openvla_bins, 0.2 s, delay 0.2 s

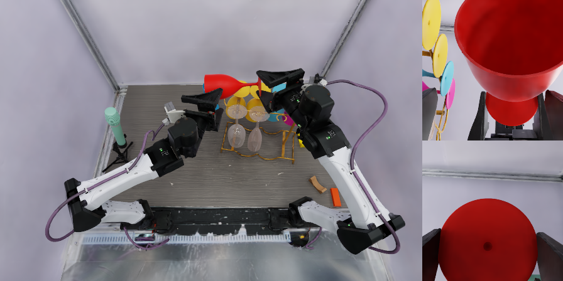R 155 -174 678, -38 -77 52, 16 50 85, 75. L 21 -120 691, 29 -83 48, -9 -53 -85, 87. Camera 973, -3 -49 -87

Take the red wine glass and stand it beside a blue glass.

127 128 128 128 127 127 180 134 123 131 128 129 129 255
